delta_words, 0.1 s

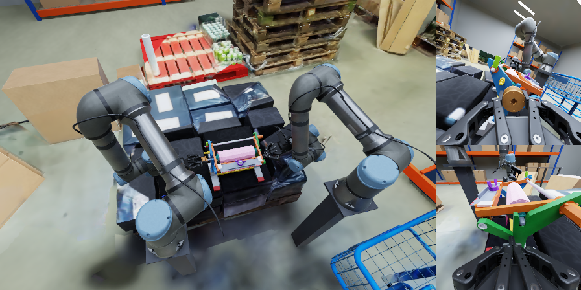R 250 1030 701, -84 50 -19, -22 0 98, 0. L -77 986 649, 98 1 21, 20 -39 -90, 47. Camera 1146, -1 79 61, 100 1 0

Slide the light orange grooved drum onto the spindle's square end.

R right 0 tipaway 0 L right 6 away 2 tipaway 0 close 40
